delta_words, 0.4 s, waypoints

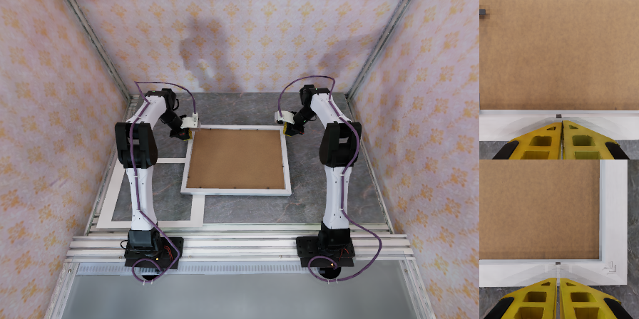R 210 803 594, -42 91 2, 4 0 100, 0. L -224 811 574, 40 91 -3, -2 -3 -100, 0. Camera 852, 0 87 49, 100 0 0

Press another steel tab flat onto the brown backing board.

R left 3 down 15 away 1 tipaway 0 L right 2 down 7 away 1 tipaway 1
